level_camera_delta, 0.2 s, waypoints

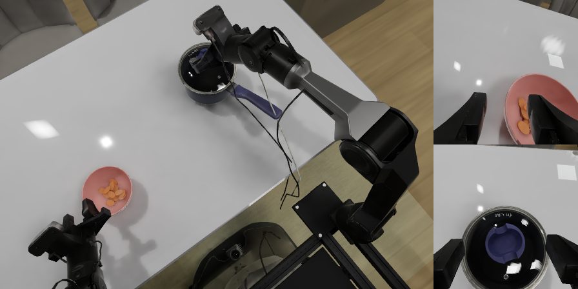R -17 592 426, -45 75 49, 74 0 67, 85. L -328 676 40, -43 55 71, 77 -19 61, 39. Camera 772, 0 96 29, 100 0 0

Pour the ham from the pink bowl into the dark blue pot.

R490538511500500500499 L496537518497502499499
